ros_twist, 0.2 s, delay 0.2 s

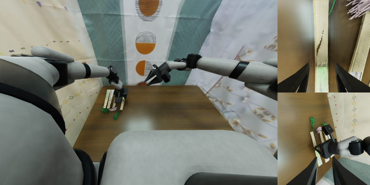R 409 8 259, -21 77 -60, 26 64 72, 23. L 477 189 35, 0 0 -100, 6 100 0, 41. Base. Camera 63 58 533, 70 0 -72, -1 -100 0

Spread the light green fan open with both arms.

right_twist: {linear: {x: 0.000, y: 0.000, z: 0.000}, angular: {x: 0.00, y: 0.00, z: 0.00}}
right_gripper: {position: 0.023}
left_twist: {linear: {x: -0.001, y: 0.001, z: -0.034}, angular: {x: 0.00, y: 0.00, z: 0.00}}
left_gripper: {position: 0.041}
cmd_vel: {linear: {x: 0.000, y: 0.000}, angular: {z: 0.00}}
